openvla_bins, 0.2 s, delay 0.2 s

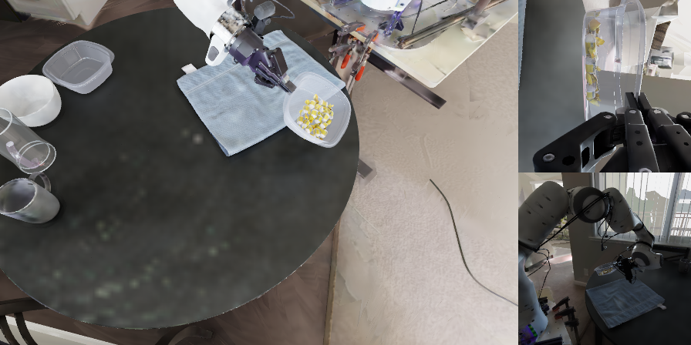R 74 -205 708, 74 66 12, 33 -20 -92, 6. Camera 695, 0 -45 -89

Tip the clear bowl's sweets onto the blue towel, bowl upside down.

111 118 128 131 124 133 0
